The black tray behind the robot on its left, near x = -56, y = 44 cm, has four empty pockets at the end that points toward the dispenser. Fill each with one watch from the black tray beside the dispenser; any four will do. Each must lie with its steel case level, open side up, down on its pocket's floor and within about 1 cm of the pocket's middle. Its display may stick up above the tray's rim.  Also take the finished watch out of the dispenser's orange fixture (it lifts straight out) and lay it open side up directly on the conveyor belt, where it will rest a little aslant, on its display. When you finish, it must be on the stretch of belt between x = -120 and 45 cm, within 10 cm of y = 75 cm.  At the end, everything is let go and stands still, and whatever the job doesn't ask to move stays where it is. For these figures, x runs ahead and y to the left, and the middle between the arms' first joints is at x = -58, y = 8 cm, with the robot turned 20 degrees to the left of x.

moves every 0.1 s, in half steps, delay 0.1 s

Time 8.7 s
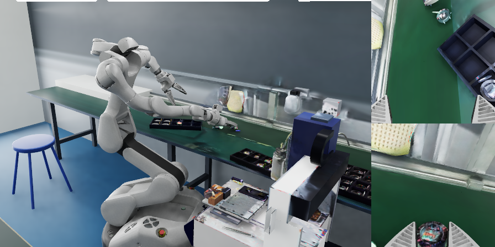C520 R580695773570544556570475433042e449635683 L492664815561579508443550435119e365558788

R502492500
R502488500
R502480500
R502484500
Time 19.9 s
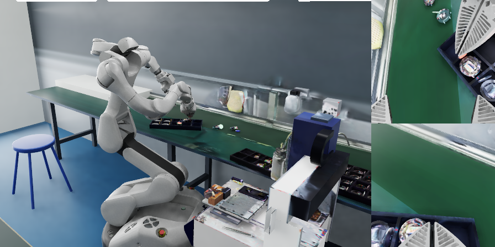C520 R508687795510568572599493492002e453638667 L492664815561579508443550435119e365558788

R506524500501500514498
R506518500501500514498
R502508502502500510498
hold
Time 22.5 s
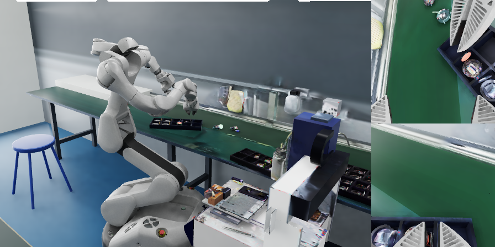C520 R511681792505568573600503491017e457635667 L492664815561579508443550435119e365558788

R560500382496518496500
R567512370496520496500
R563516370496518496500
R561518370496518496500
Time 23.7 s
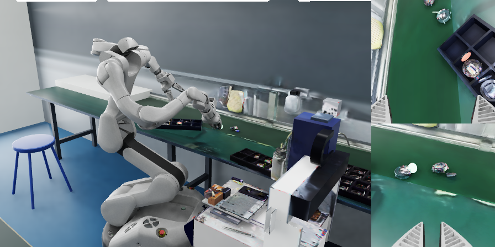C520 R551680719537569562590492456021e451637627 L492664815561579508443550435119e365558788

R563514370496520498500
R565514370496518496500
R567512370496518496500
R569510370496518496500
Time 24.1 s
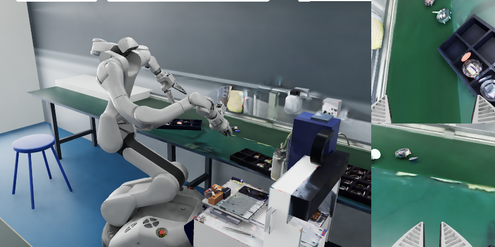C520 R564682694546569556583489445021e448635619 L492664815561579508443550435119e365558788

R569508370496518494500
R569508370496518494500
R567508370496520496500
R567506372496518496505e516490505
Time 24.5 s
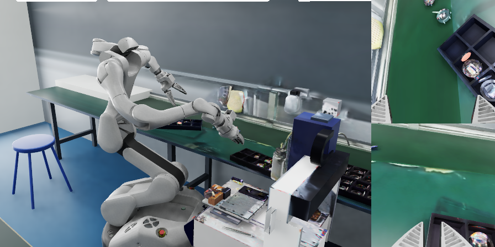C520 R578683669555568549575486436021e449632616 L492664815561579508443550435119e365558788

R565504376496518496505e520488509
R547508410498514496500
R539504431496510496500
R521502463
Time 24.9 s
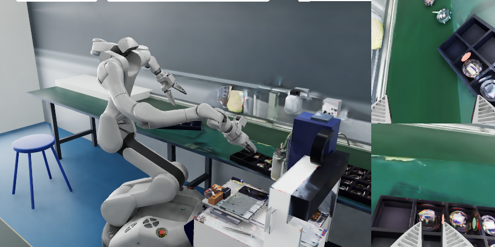C520 R589684648562567541567483428025e452630616 L492664815561579508443550435119e365558788

R511500486
hold
hold
hold
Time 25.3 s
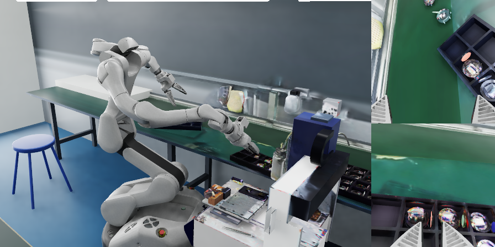C520 R591684645563567540566482427025e453629617 L492664815561579508443550435119e365558788

hold
hold
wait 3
R519514515
R541528532500504500500
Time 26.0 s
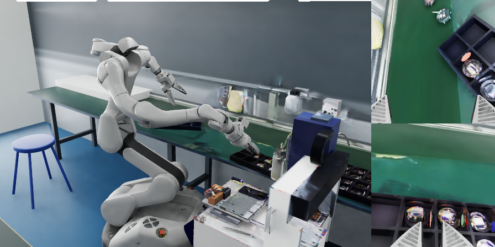C520 R591685645563567539566481427025e454629618 L492664815561579508443550435119e365558788

R545530538502502500495
R539530535502500500495
R521520519500500500491
R508508512500500500495
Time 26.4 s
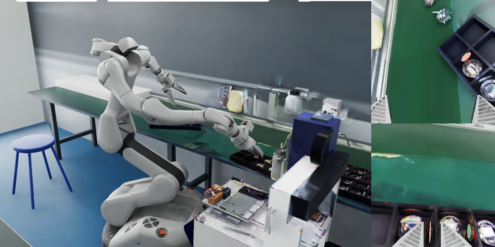C520 R599692650563567539565482426018e460627626 L492664815561579508443550435119e365558788

hold
hold
hold
hold
R500500498500500500486
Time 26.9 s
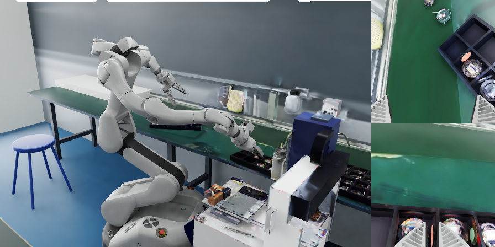C520 R599692651563567539565482426014e461627628 L492664815561579508443550435119e365558788

R500500498500500500486
hold
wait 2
R498478502
R496456504
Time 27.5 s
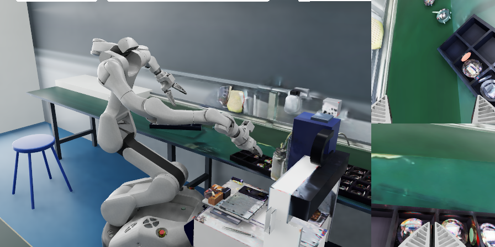C520 R599692651563567538565481426003e461627627 L492664815561579508443550435119e365558788

R498430504
R500416502
R481422531502496498498
R460434561502492498498
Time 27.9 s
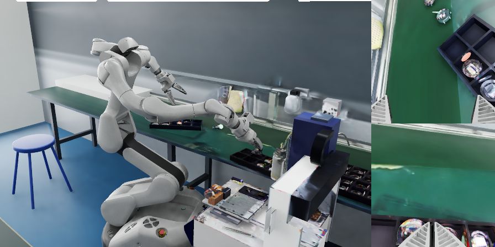C520 R598679652563567538565481427003e460625623 L492664815561579508443550435119e365558788

R431470594502486502498
R416496609502482502498
R410506617502480502498
R408512619502480502498
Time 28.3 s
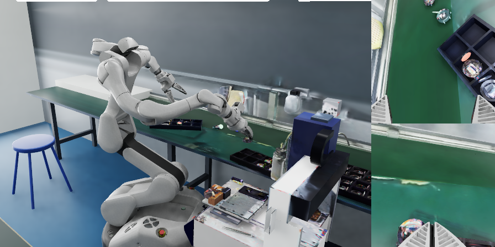C520 R586672670559567545572480434003e455629620 L492664815561579508443550435119e365558788

R410510619502480502498e469540517
R410510621502482502498e473538523
R409506623502482502498
R410506621502480502498
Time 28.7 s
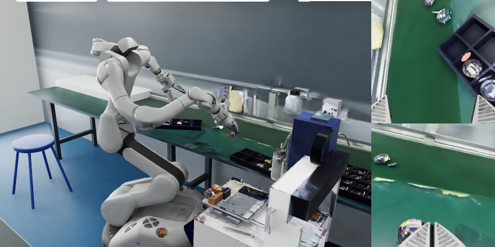C520 R569672693553567552580481444002e450636622 L492664815561579508443550435119e365558788

R412504619502480502498
R412504619500482502498
R412502619500482500498
R414500619502482500498
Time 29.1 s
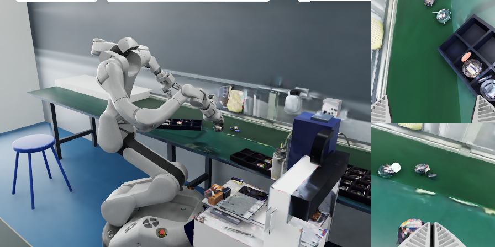C520 R552673716545567558587481455002e448639627 L492664815561579508443550435119e365558788

R414502617502482500498
R412500617502480500498
R412498619502480502498
R416498617502482502498
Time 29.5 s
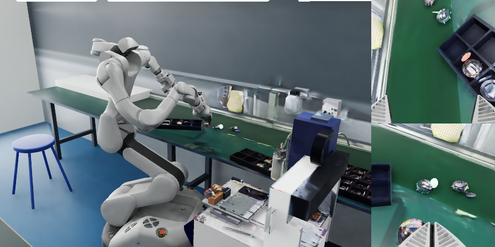C520 R535674739537567564592481467002e448642634 L492664815561579508443550435119e365558788

R416496619502482500498
R414496619502482500498
R414498617502480500498
R418504613500478500498
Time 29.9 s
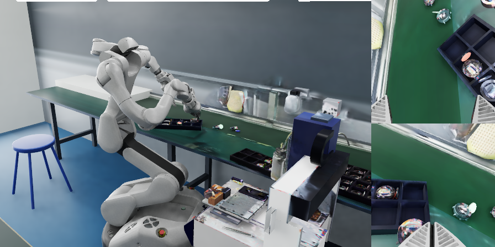C520 R518674762528567569596481479002e448644645 L492664815561579508443550435119e365558788

R441516584500486500498
R466520559
R481516529
R487506514
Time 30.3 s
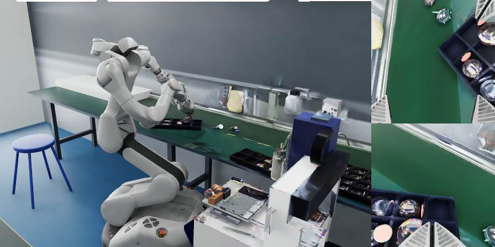C520 R508678777523568570597481487002e448644653 L492664815561579508443550435119e365558788

R498500504
R498498502
R498498502
R496498504
R498498502
hold
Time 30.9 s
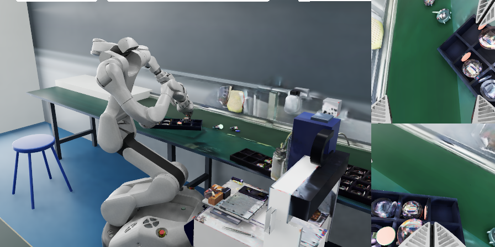C520 R507679777522567570597481487002e447645653 L492664815561579508443550435119e365558788

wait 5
R498508506500502492498
R498514510499504482498
R492518508498502488498
R494516504
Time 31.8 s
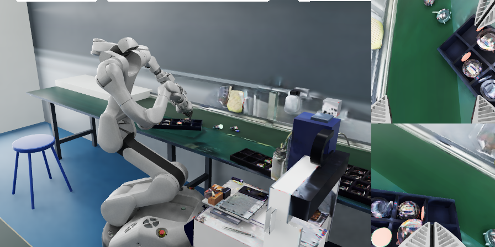C520 R507680779528566570596474486002e445647653 L492664815561579508443550435119e365558788

R496518500
R494522500
R496522500
R496522500
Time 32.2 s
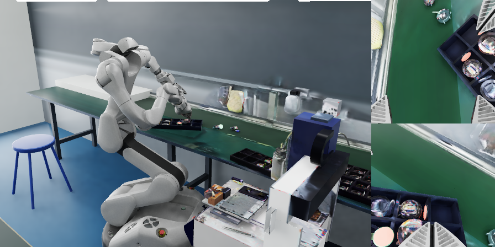C520 R506682779529565570595474485002e443648653 L492664815561579508443550435119e365558788

R496522498
R494524498
R494524500
R494522500
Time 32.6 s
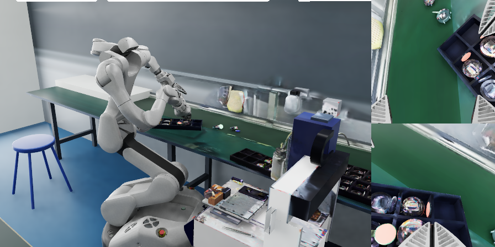C520 R506686779529565570595473485002e441649652 L492664815561579508443550435119e365558788

R500522498500500508498
R506526496500500512498
R506522498501500516498
R504518500501500516498
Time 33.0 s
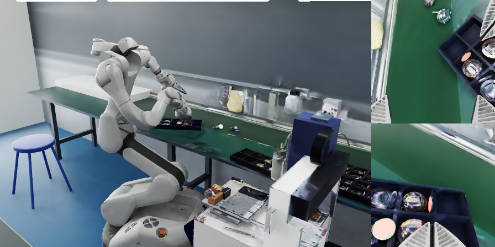C520 R506690779525567570597479485002e441649653 L492664815561579508443550435119e365558788

R504510500502500508498
hold
hold
hold
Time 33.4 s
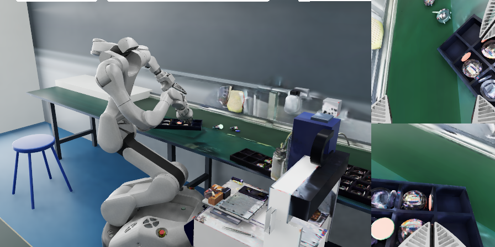C520 R507691779522567571597483485002e441649653 L492664815561579508443550435119e365558788

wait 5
R500500500500500500516
R500500500500500500516
R502500500498500500514
hold
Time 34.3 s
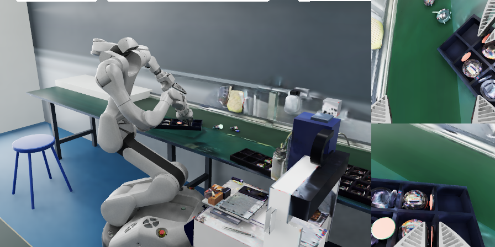C520 R506691779522567571598484485016e441649653 L492664815561579508443550435119e365558788

hold
R498504498
hold
R498490500
R498476500
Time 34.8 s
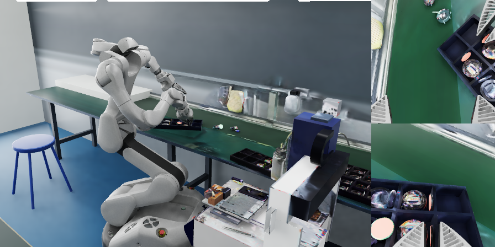C520 R507691779522568570598484485018e442648654 L492664815561579508443550435119e365558788

R500454502
R502444502
R519444471502504498500
R536450439502508498500
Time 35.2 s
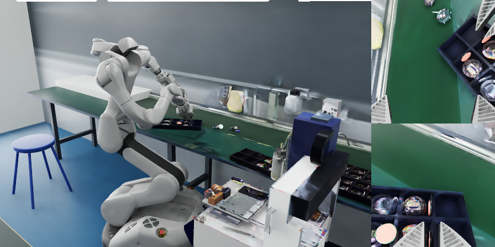C520 R507684778522568570598484485018e444647653 L492664815561579508443550435119e365558788

R556476398498514498500
R565496378498518498500
R569506366498518498500
R565510368498518498500
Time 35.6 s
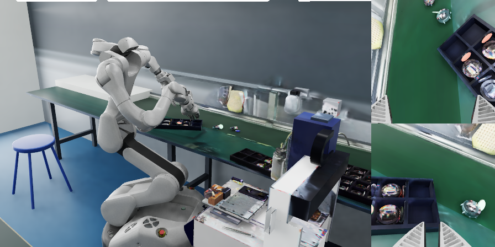C520 R518679758530567567595483475018e444646643 L492664815561579508443550435119e365558788

R563510370498518498500
R561510372500518498500
R563510370500518498500
R563512370498518500500
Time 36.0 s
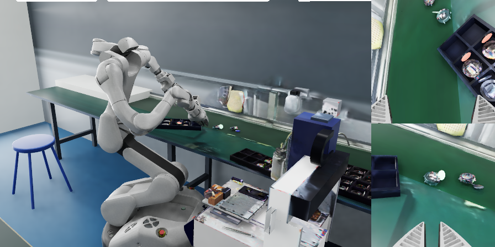C520 R532680731540567562591481463018e440646629 L492664815561579508443550435119e365558788

R563512370498518500500
R565510370500518498500
R565512370500518498505
R563514370498518500505
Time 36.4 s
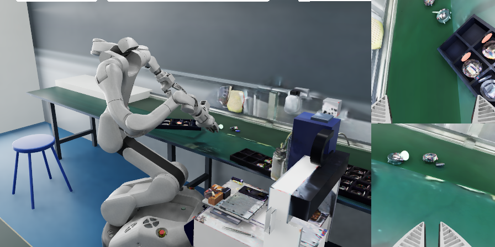C520 R546681705548567556585479452019e436643619 L492664815561579508443550435119e365558788

R563512370498518500500
R567508368498518498500
R571504369498518496500
R571502369500518498500
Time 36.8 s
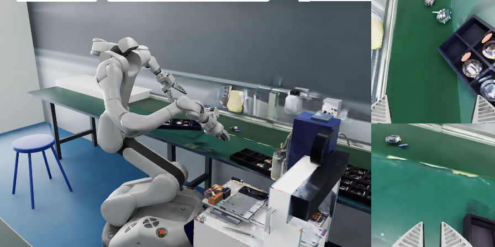C520 R559683679555568549578478442022e435641614 L492664815561579508443550435119e365558788

R571502369500518498500
R571500367498518496500e518488497
R571500369498518496500e524488503
R571502373498518496500
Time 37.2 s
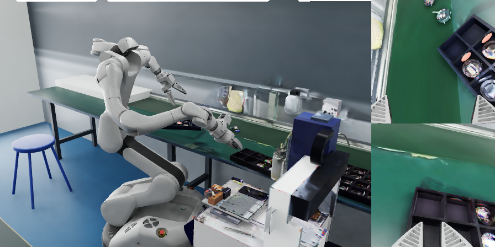C520 R573684653562567541570477432022e437637611 L492664815561579508443550435119e365558788

R571500373498518496500
R571496373498518496500
R560494398498514496500
R547492422498510496500
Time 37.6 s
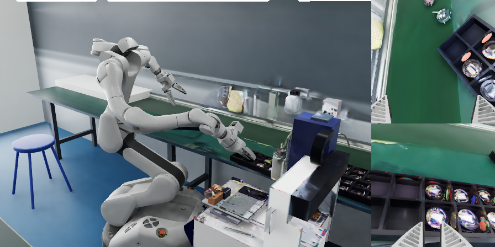C520 R585686628567567533561476424022e444633612 L492664815561579508443550435119e365558788

R527492461
R510494488
R504496502
hold
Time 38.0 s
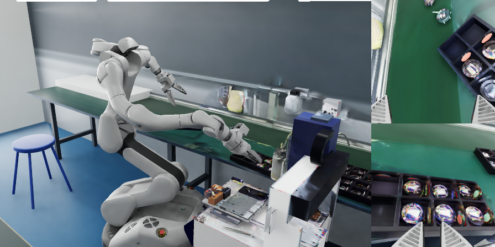C520 R590685621569566530558475422022e448631613 L492664815561579508443550435119e365558788

hold
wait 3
R523512515
R547526532
R555528536
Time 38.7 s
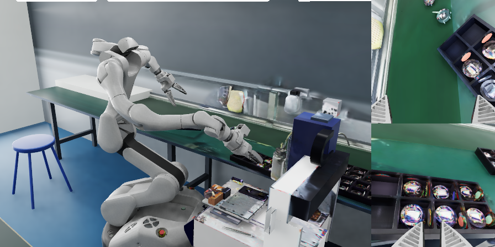C520 R592688623569566530558475423022e450630615 L492664815561579508443550435119e365558788

R549526532
R529516517500500500492
R512506508500500500492
hold
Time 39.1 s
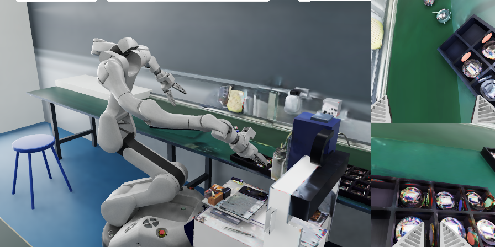C520 R599692628569566530558475423016e458628623 L492664815561579508443550435119e365558788

hold
hold
hold
R500502498500500500487
R500502498500500500487
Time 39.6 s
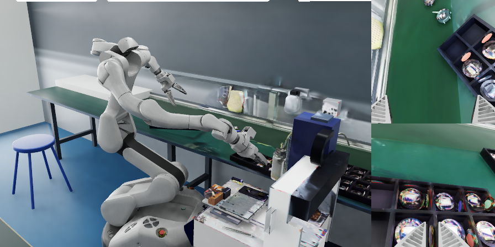C520 R600692628569566530558475423008e458627623 L492664815561579508443550435119e365558788

hold
hold
hold
R496478500
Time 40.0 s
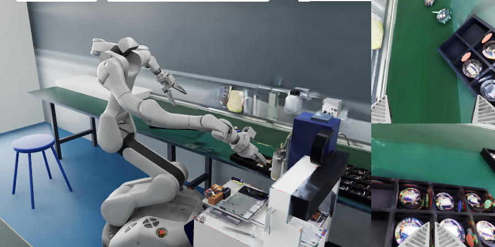C520 R600692628569566530558475423003e458627623 L492664815561579508443550435119e365558788

R492456502
R494432502
R494424502
R481426537502496500498
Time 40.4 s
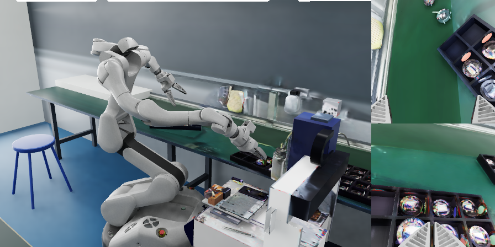C520 R599683628569566530558474423003e457627619 L492664815561579508443550435119e365558788

R467432573502492500498
R444470610502484502498
R431496628502480502498
R425508637504478502498
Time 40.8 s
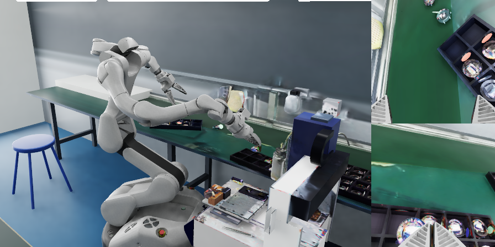C520 R592672643567566535564474428003e453629616 L492664815561579508443550435119e365558788

R423512639504480502498
R425512637502480502498e473538523
R425510639502480502498e481534527
R425508641504480502498
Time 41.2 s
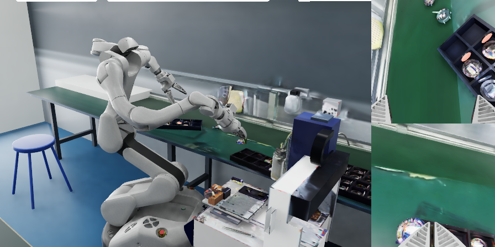C520 R578673670561566544573475437002e447635618 L492664815561579508443550435119e365558788

R427506639502480502498
R429504635502480502498
R431502636502480502498
R431502636502480502498
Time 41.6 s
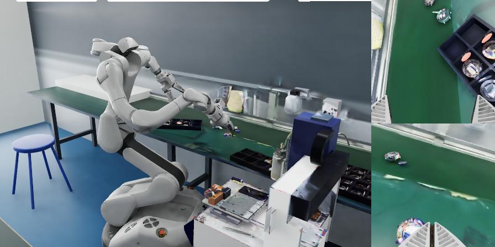C520 R564674697553566553582476448002e446640624 L492664815561579508443550435119e365558788

R431500636502480500498
R431500636502480500498
R429500637502480502498
R431498636502480502498
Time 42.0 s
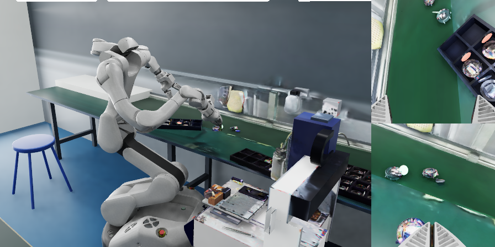C520 R550675724544567560589477460002e447642632 L492664815561579508443550435119e365558788

R433494636502480500498
R437492634500480498498e509506568
R437494634500480500498e509502572
R429500637502478502498
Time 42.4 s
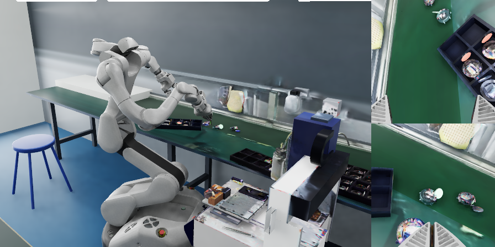C520 R537675750536567565593477473002e449643643 L492664815561579508443550435119e365558788

R431504632502478502498
R454512598502486500498
R471522569502494500498
R483518535
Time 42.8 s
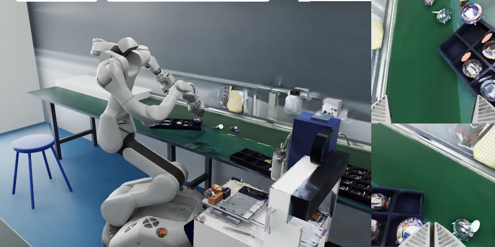C520 R526678772527567569596478484002e450643655 L492664815561579508443550435119e365558788

R489506516
R498500504
hold
hold
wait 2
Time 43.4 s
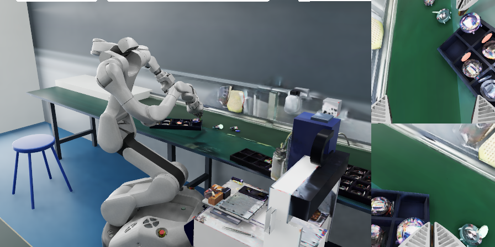C520 R524680775526567570596478485002e449643657 L492664815561579508443550435119e365558788

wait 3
R500510504
R500520508
R496522506
R496518504
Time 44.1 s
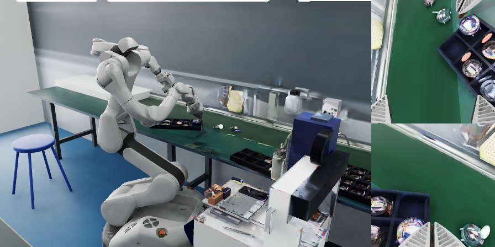C520 R524682776526567570596478484002e448644658 L492664815561579508443550435119e365558788

R494516502
R494518500
R492518500
R492518500
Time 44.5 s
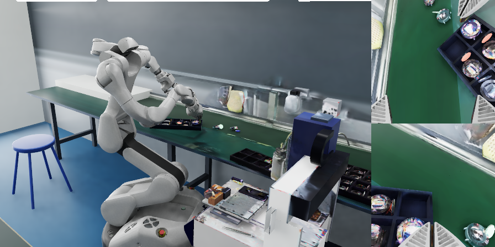C520 R523684777526567570596478484002e447645658 L492664815561579508443550435119e365558788

R492516500
R494516500
R498522498500498506498
R504528498502498512498
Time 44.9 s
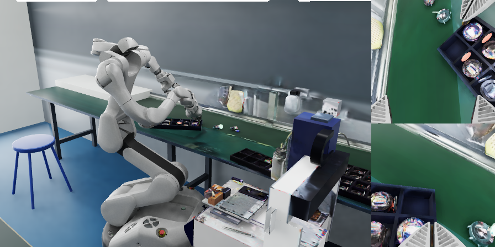C520 R523688777526567570597479485002e446646658 L492664815561579508443550435119e365558788

R506522500503500514498
R506516500501500514498
R502506500502500510498
hold
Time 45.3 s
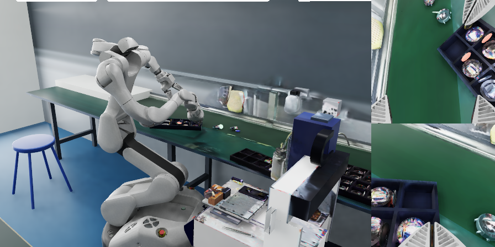C520 R523692777520568571598488484002e447645659 L492664815561579508443550435119e365558788

hold
hold
hold
hold
hold
